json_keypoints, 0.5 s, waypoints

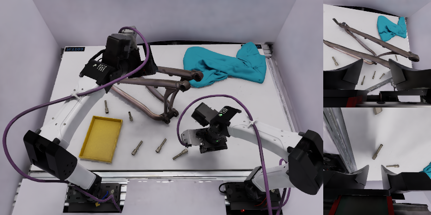R 175 -178 77, 7 4 -100, 98 17 8, 41. L 379 97 295, 73 -37 -58, -17 -91 38, 86. Camera -176 24 953, 51 1 -86, 0 -100 -2
{"right": {"points": [165.7, -183.3, 196.6, 144.4, -183.0, 74.6, 204.7, -172.9, 79.5]}, "left": {"points": [291.7, 142.0, 364.0, 370.0, 48.9, 314.9, 388.0, 145.6, 274.9]}}

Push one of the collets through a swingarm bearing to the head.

{"right": {"points": [170.8, -231.3, 164.9, 143.2, -208.0, 46.4, 204.4, -215.9, 46.7]}, "left": {"points": [291.7, 142.1, 364.1, 370.0, 48.9, 315.1, 388.0, 145.6, 275.1]}}
